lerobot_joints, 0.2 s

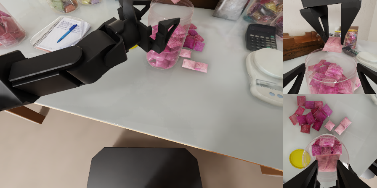R joints -123 10 124 -76 74 -59 -79, 568 -65 227, 10 -25 -96, -93 -38 1, 32. L joints 53 -33 -72 121 54 30 -8, 543 -24 183, 65 -76 10, -76 -65 0, 97. Torso joints 180. Base. Camera 216 24 357, 49 0 -87, 0 -100 1
{"right_j1.pos": -123.2, "right_j2.pos": 10.3, "right_j3.pos": 123.7, "right_j4.pos": -75.7, "right_j5.pos": 73.8, "right_j6.pos": -59.1, "right_j7.pos": -79.0, "right_grip.pos": 32, "left_j1.pos": 53.1, "left_j2.pos": -33.0, "left_j3.pos": -72.4, "left_j4.pos": 121.4, "left_j5.pos": 54.4, "left_j6.pos": 30.4, "left_j7.pos": -7.8, "left_grip.pos": 97, "t1.pos": 180.0, "forward.pos": 0.0, "left.pos": 0.0, "turn_left.pos": 0.0}

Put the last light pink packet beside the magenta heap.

{"right_j1.pos": -123.2, "right_j2.pos": 9.8, "right_j3.pos": 123.8, "right_j4.pos": -75.2, "right_j5.pos": 73.8, "right_j6.pos": -59.2, "right_j7.pos": -79.0, "right_grip.pos": 21, "left_j1.pos": 53.1, "left_j2.pos": -33.0, "left_j3.pos": -72.4, "left_j4.pos": 121.4, "left_j5.pos": 54.4, "left_j6.pos": 30.4, "left_j7.pos": -7.8, "left_grip.pos": 95, "t1.pos": 180.0, "forward.pos": 0.0, "left.pos": 0.0, "turn_left.pos": 0.0}
